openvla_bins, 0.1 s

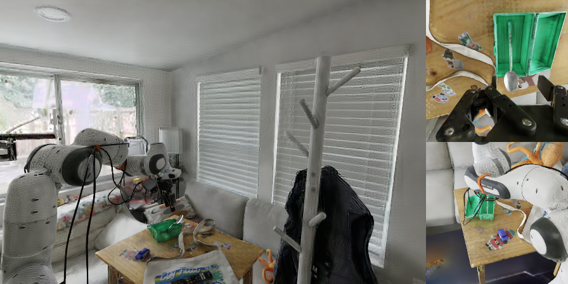R -220 337 1165, 15 96 23, -57 -11 82, 66. Camera 635, 2 -99 -12

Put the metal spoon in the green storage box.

128 128 128 128 128 128 191
